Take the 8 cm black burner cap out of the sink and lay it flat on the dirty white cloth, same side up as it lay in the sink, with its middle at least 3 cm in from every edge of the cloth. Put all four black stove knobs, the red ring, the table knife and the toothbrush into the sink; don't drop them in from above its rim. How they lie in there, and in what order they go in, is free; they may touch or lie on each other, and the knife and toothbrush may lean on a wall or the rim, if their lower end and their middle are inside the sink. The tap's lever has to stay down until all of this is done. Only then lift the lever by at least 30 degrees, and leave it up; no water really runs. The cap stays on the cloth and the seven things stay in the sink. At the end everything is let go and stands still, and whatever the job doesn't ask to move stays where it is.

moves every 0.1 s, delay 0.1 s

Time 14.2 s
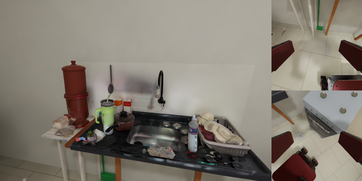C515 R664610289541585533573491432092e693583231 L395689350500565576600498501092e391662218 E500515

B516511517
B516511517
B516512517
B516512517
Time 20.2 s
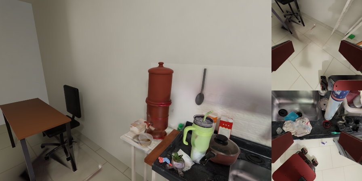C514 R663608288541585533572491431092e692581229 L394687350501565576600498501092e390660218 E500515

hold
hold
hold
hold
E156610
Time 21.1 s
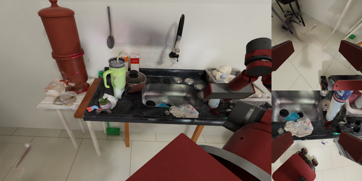C536 R601606373513585551599491489092e659579344 L349685260455565561579498561092e426658152 E459537

E415501
E477501
hold
hold
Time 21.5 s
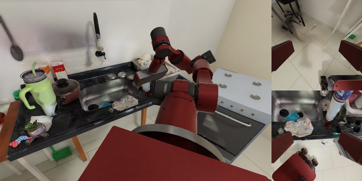C536 R512606404484585550590491543092e577578410 L356685176429565528536498593092e478658124 E431537

R500493492499500501500
R501487485498499503500
R505482477498498504500
R508479469498498505500
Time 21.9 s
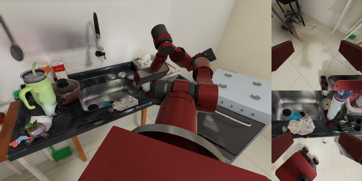C536 R512603399481586548590495544092e576574411 L356685176429565528536498593092e478658124 E431537

R509480473499498504478
R509484479499498504478
R505491489500499502494
R501497498
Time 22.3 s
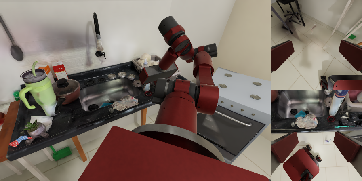C536 R516596388475585546589502546071e574564413 L356685176429565528536498593092e478658124 E431537

hold
hold
hold
R498501499499499500500e500503500
R492505494496497500500e501508499
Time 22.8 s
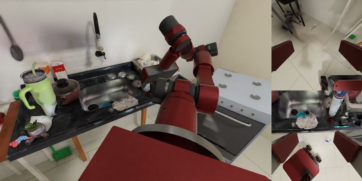C536 R516596388475585546589501546071e574564413 L356685176429565528536498593092e478658124 E431537

R485509489491494501500e502514499
R479512485487492502500e504522497
R473514482485491504500e507525495
R471515483484491505500e511527491
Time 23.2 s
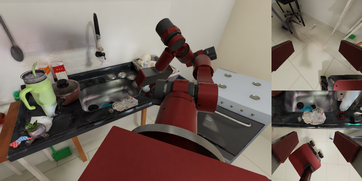C537 R512599385469590531584511553071e580570412 L358684180430565529537498593092e479656127 E431537

R470516487483493506500e517529486
R471517495483495507500e523528481
R475519506486498508500e530526474
R481523518490502509500e536521469
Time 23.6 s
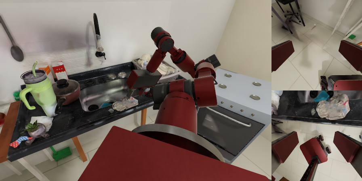C537 R499605381457590505575533557071e589581405 L358684180430565529537498593092e479656127 E431537

R491527531494505507500e540513463
R505532544498507505500e543504459
R520536554503509503500e545495455
R538539560507511499500e543486454
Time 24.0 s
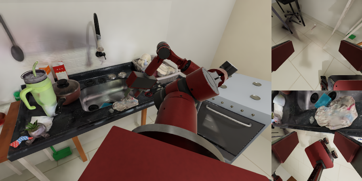C537 R497617397448585503575544550071e605586389 L358684180430565529537498593092e479656127 E431537

R554538562510510495500e539477454
R568534559513509491500e535470455
R576526553514508489500e529467458
R579518545513506487500e523465461
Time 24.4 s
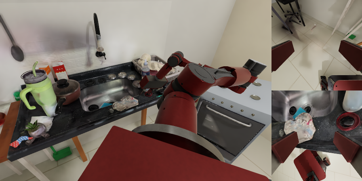C537 R525633426459587528585525546071e622575367 L358684180430565529537498593092e479656127 E431537

R575510536512504487500e517466467
R565504527511503488500e512470472
R549500518508502491500e507477481
R529499510504501494500e504487490
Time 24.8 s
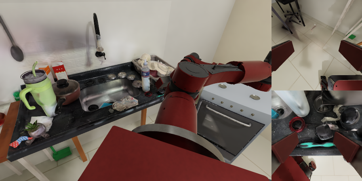C537 R550636438474587543589505545071e628564356 L358684180430565529537498593092e479656127 E431537

R511499504e501495497
R502499501
hold
hold
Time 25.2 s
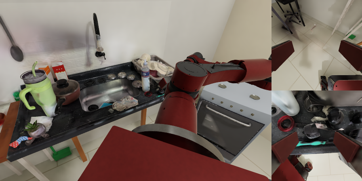C537 R555636440478587545590500544071e629561354 L358684180430565529537498593092e479656127 E431537

hold
R497503501500498501500
R494506501500497501500
R493507501500497500500
R493507502500496500500
R493506502500496500500
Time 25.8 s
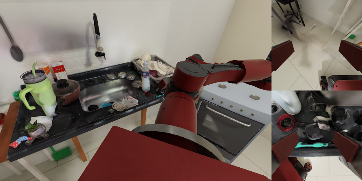C537 R553639440475586544587500549071e628562356 L358684180430565529537498593092e479656127 E431537

R493506501500496500500
R495508503
R496510505
R496510505
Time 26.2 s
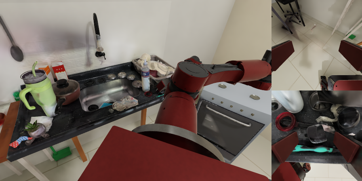C537 R550642441474587543585500552071e627564358 L358684180430565529537498593092e479656127 E431537

R497510505
R497509505
R497508505
R498504503500500500460
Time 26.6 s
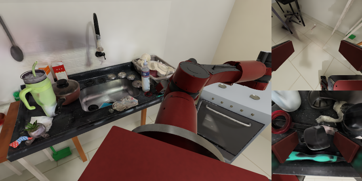C537 R549647444474587543585500552071e626566361 L358684180430565529537498593092e479656127 E431537

R499501500500500500460
R500500500500500500460
R500499500500500500460
R499499500500500500460
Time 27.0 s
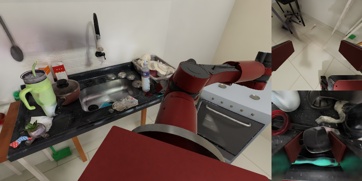C537 R549647444474586543585500552047e626566361 L358684180430565529537498593092e479656127 E431537

R502489494
R504478489
R489471485499502501490
R471468483499504503490
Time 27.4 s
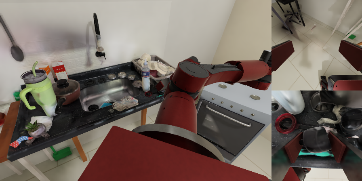C537 R549641441474586543586501551047e627564360 L358684180430565529537498593092e479656127 E431537

R462469485499504503490
R458470487498504503490
R456470489499504504490
R454470490499504504490
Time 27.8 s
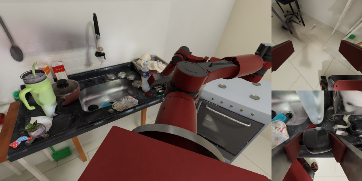C537 R532627434472586542589507544047e623560369 L358684180430565529537498593092e479656127 E431537

R454471493498505504490
R454471496498506504490
R454471501498506505490
R453471505498506506490
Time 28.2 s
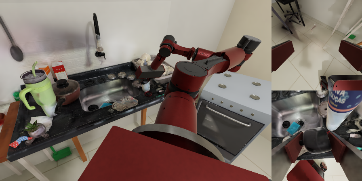C537 R513615432470585543593515535047e612558387 L358684180430565529537498593092e479656127 E431537

R463476509498506505490
R471480511499505504490
R485489506499503502490
R496497501
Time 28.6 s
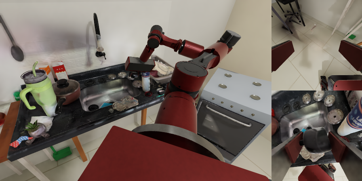C537 R498605436468584543594522526047e599556400 L358684180430565529537498593092e479656127 E431537

hold
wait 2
R496504501e497499503
R484517504496500500490e486497511
R472534508492500499490e472494521
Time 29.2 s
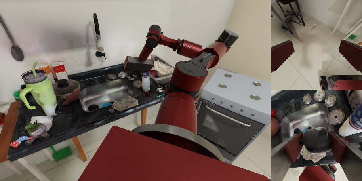C537 R496607436468585542594523526047e596555402 L358684180430565529537498593092e479656127 E431537

R465551510490501497490e459493528
R464566511491501494490e448493531
R468577513493502492490e439495531
R475582515495502490490e434498528
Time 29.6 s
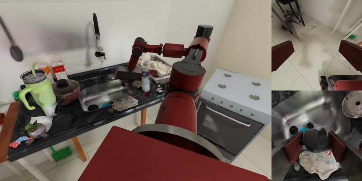C537 R482631441474592531596520520047e578553413 L358684180430565529537498593092e479656127 E431537

R485581518498501489490e433501523
R491571520502500490490e437501517
R495555520504499492490e445503511
R497540517504498494490e458504506
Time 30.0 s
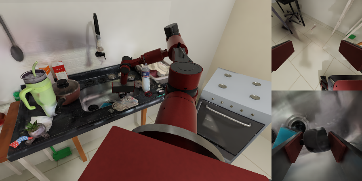C537 R476664450489595530598506518047e553553422 L358684180430565529537498593092e479656127 E431537

R498523510503498496490e474503503
R499507504e490501501
hold
hold
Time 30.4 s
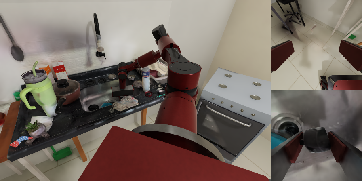C537 R476673454493594533598501520047e543554424 L358684180430565529537498593092e479656127 E431537

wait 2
R500503500
R500507500
R500508500
R500508500
